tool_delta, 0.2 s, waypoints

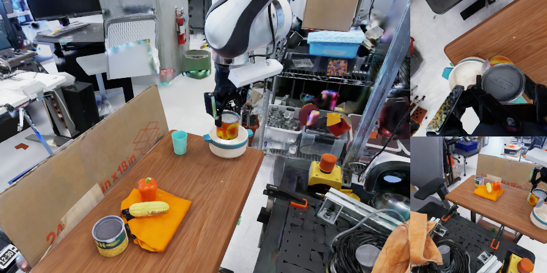R 62 378 642, 1 100 1, -80 2 -59, 65. Camera 531, 0 56 83, 100 0 0

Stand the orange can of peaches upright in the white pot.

R455460518499501497499
